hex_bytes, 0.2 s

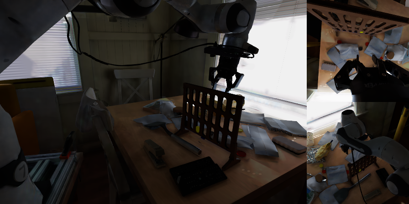R 282 186 696, -16 99 0, -63 -11 77, 55. Camera 392, 0 31 95, 100 0 0

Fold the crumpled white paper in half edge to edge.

7AC7FD9478068057D05F8
